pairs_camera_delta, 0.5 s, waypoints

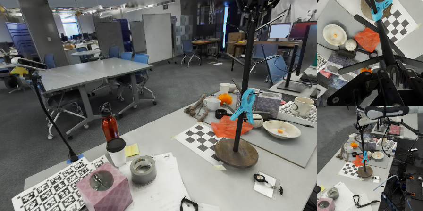R 278 -247 459, 15 73 67, -98 3 18, 20. Camera 541, -7 -89 -44

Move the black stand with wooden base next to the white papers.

position x=-40 y=+21 z=-71 rotation rx=-1.2 ry=-36.6 rz=-13.9 grip=-20
